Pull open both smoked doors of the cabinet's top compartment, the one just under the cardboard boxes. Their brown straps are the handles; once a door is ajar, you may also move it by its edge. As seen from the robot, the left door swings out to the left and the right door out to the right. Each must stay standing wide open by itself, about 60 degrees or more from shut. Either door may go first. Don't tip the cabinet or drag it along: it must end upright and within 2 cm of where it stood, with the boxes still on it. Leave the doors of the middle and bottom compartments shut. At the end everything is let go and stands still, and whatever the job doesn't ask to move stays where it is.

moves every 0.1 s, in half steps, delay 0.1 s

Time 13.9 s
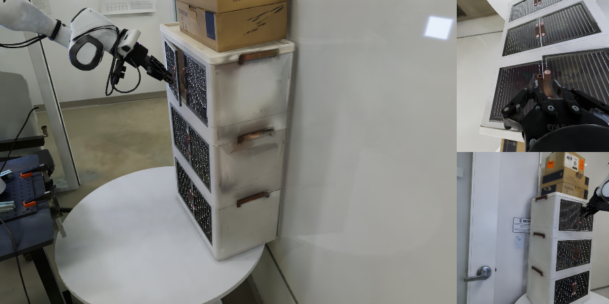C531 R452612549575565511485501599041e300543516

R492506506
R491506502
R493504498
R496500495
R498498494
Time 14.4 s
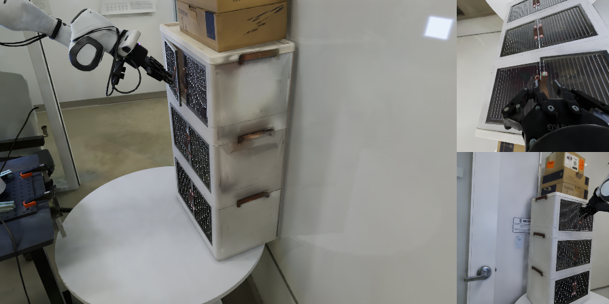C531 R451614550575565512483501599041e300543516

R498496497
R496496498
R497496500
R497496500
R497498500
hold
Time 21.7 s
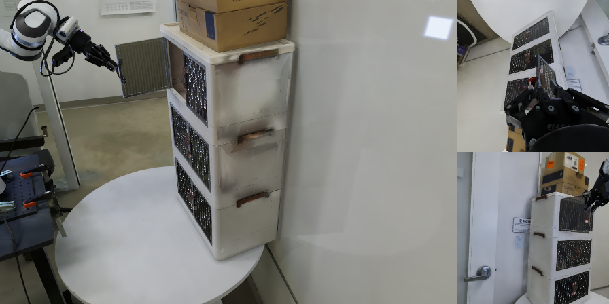C531 R394608572576564496504502600027e248545515

R428518389501488502500
R451524384502484503500
R465530409504484505500
R492534429506480505515
R513536443506478505515
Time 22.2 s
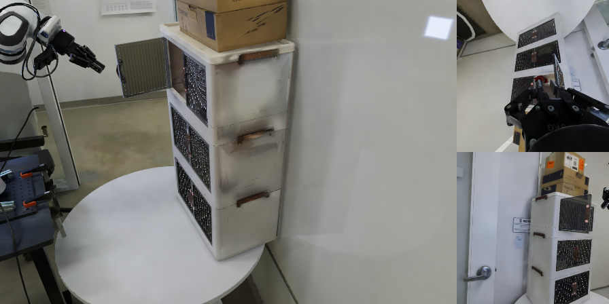C531 R391605552577563501495504600035e239550503

R531536445505474506511
R523540463505480506500
R536542478505480506500
R550538490505482506500
R567534490505480506500
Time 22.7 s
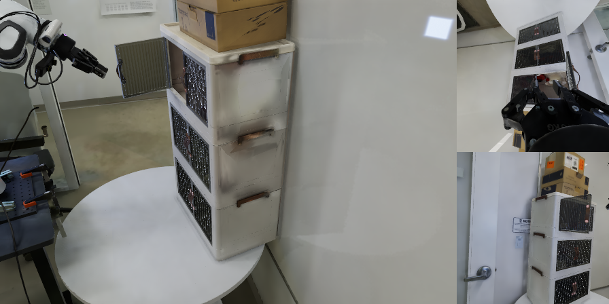C531 R398605542577563509486504599042e245548497

R553536498503484508500
R561536505504484509500
R567536510503484508500
R578534512505482506500
R560536510505486506500
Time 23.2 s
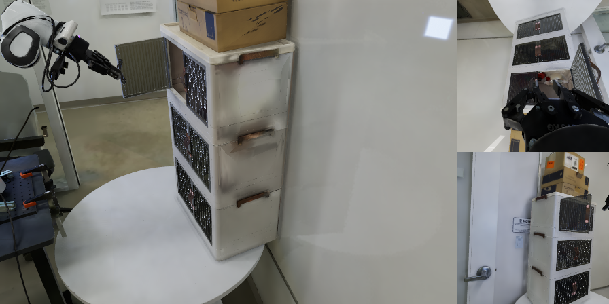C531 R412604539576563516477503597042e260544493

R565538514505490506500
R567536517504490505500
R579536519504490505500
R560536518502492506500
R564536520502494506500
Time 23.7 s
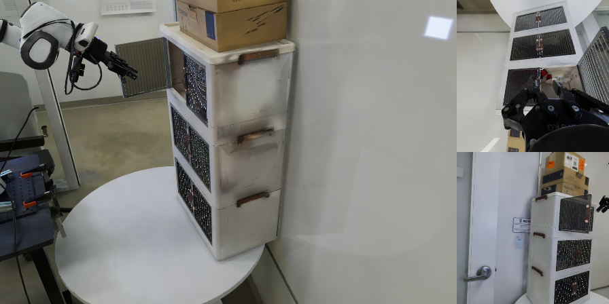C531 R428605538574564520472503596042e276542493

R569536526502494506500
R580536528502494506500
R561536525501494504500
R563540528
R566542528
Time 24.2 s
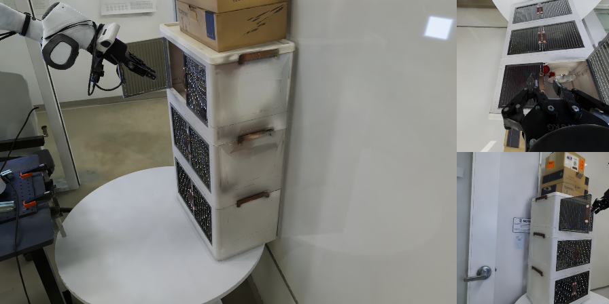C531 R442605539574564523469502595042e290543496

R563544528
R559542529
R551538529
R542538526
R523536521
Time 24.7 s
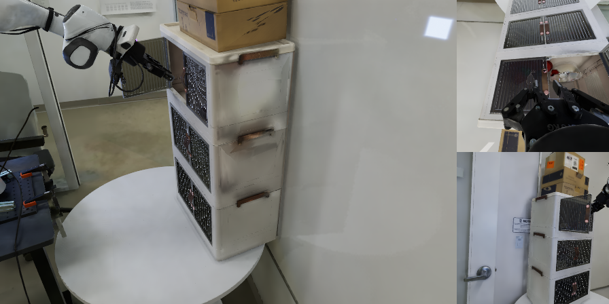C531 R454607542574563523469502595042e300544502

R516540518
R513544518503500508500
R511548519503500508500
R507550522503500508500
R506552525504500509500
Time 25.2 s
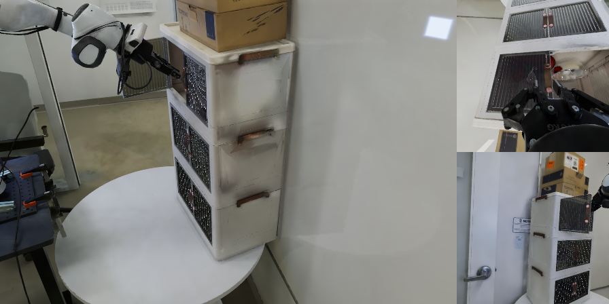C531 R459606543575563521469504595042e305545505

R506554525504498509500
R505556524504498509500
R503556525506498511500
R502558523507498510500
R499558523508498511500
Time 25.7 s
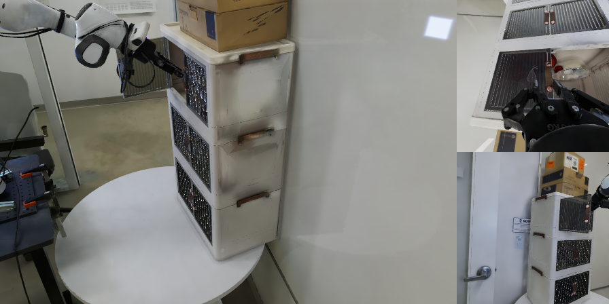C531 R461605544576562520470506595042e306545505

R498560521508498511500
R498560521508498511500
R498560521508498511500
R498560521508498511500
R498560521508498511500
